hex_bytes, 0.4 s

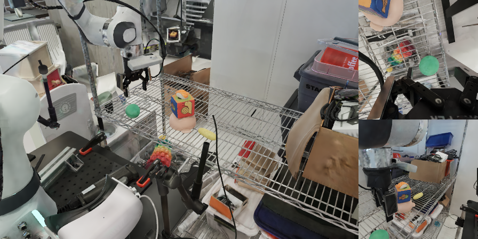R -189 522 983, -1 100 -2, -77 -2 -64, 88. Camera 655, 0 56 83, 100 0 0

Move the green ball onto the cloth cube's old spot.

7738738728038067F9000
